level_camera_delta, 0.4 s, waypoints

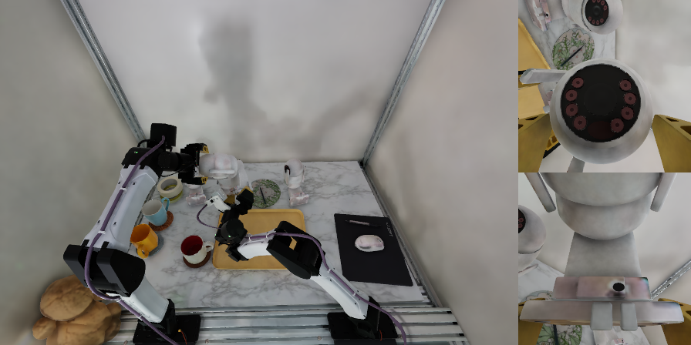R -90 634 514, 24 -14 96, 66 -70 -27, 88. L -198 511 533, 44 68 59, 6 -68 73, 80. Camera 841, -2 72 69, 100 2 0

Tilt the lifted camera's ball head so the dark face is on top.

R499501501499500498459 L503506501499467526460
